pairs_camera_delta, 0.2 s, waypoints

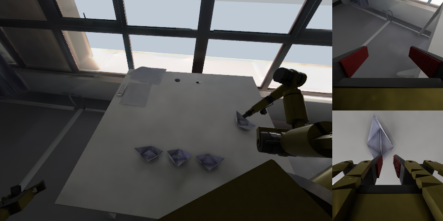R 499 26 979, -19 46 87, -81 42 -40, 25. L -626 355 739, -32 1 95, 91 -29 31, 83. Base. Head -24 46. Camera 845, 0 -70 -71

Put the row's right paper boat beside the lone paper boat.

R: position x=+27 y=-6 z=+19 rotation rx=+0.4 ry=+1.7 rz=+2.7 grip=+2 | base forward=+0 left=+0 turn_left=-0.1 | head pan=+0.1 tilt=-0.1
